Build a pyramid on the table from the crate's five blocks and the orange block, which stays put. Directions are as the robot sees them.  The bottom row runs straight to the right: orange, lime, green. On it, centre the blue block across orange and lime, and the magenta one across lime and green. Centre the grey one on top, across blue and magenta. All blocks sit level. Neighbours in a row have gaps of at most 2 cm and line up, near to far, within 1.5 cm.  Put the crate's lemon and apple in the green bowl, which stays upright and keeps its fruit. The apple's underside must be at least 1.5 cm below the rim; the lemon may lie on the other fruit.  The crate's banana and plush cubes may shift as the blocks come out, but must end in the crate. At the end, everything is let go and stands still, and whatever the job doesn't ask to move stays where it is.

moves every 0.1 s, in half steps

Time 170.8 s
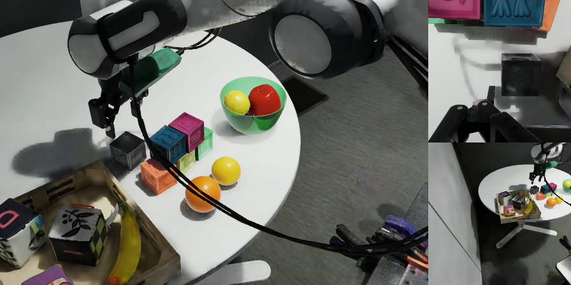C543 R455684459500600499442500419075e539574387

R484560515
R489584512
R492586508
R492578506
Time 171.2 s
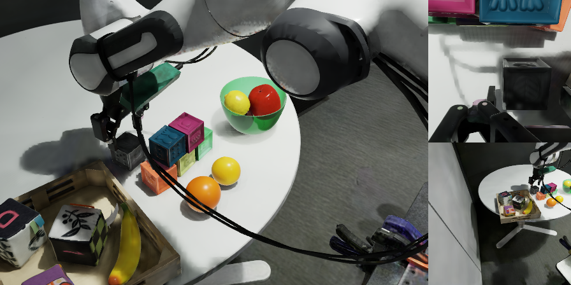C543 R455695460502600498442500418075e538582388

R492558508
R492542506505500505500
R495522503505500505500
R500508500505500505500
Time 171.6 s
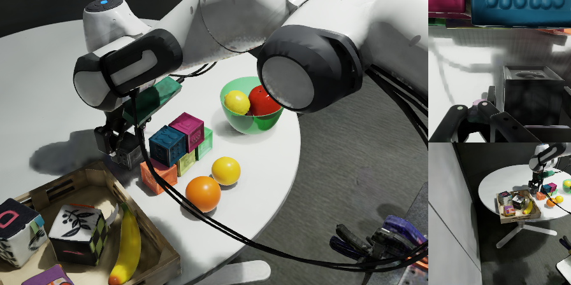C543 R455702459503600498442500418075e537587389

R498500500503500505500
R500498500503500505500
R500494498503500505460
R500490498503500505460
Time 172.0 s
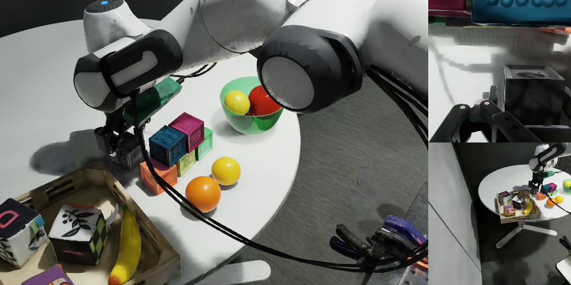C543 R455702460502600498442500418066e537587389

R500490498503500505460
R500490498503500505460
R503490497503500505460
R503492497503500503460
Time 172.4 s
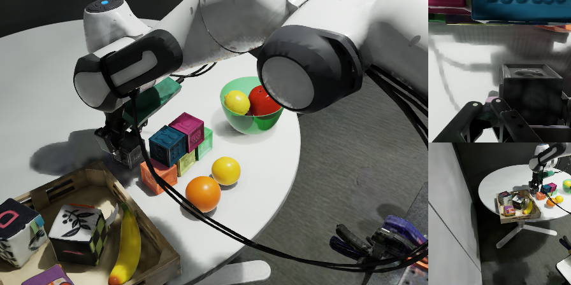C543 R455702460502600499443500418053e537587389

R503492497502500502460
R503490497
R506494493
R510498490
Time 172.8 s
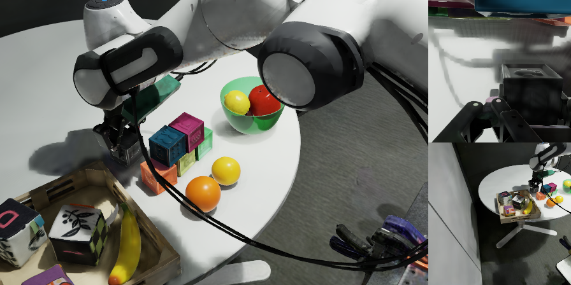C543 R454700461500600500443500418052e537585389

R513506489
R510508490
R506508493
R502506498
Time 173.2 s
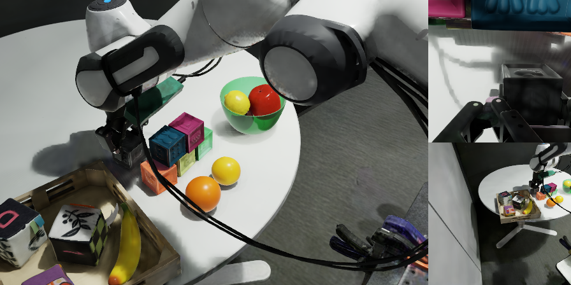C543 R455701459501600499442500418052e538584389

hold
R499500504
R499500504
R499500504
R499500504
R499500504
R499500504
hold
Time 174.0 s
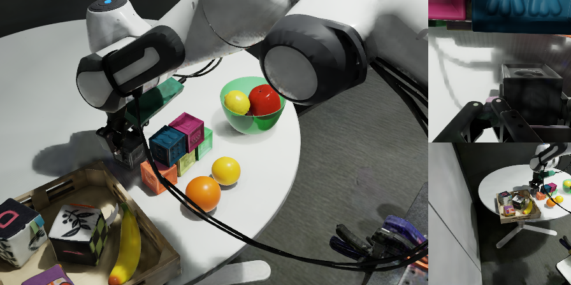C543 R456701459501600499443500418052e538584389

hold
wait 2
R500486498
R505472495
R508442494
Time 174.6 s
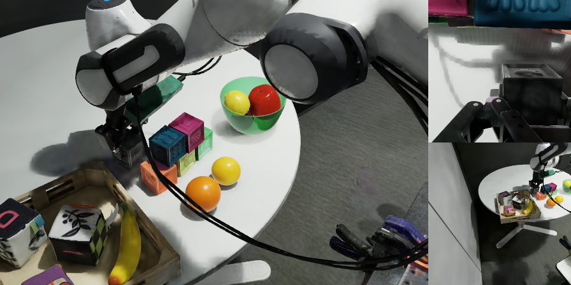C543 R455699460500600500443500418052e538582389

R510416492
R522384486
R535362481
R566354472495502495490
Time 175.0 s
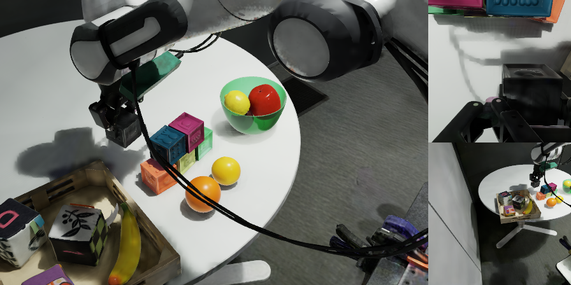C543 R454683461498600502443500418052e540573387

R594352466495504495490
R626374461495504493490
R647394458494504492490
R650436454494502492490
